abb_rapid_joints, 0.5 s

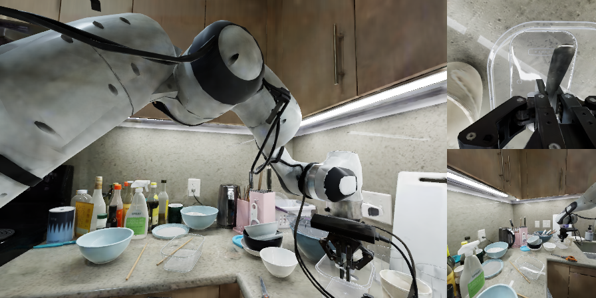R joints -31 44 -5 -83 8 132 -16, 609 -423 70, 7 -2 -100, 38 92 1, 11. Camera -23 -292 374, 93 37 8, 37 -93 3
MoveAbsJ [-31.0,44.4,-5.3,-83.2,7.8,132.0,-16.3], vmax, fine, tool0;
g_MoveTo 11.0;

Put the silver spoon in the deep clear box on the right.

MoveAbsJ [-30.1,44.6,-5.7,-86.7,8.1,135.5,-14.6], vmax, fine, tool0;
g_MoveTo 0.2;
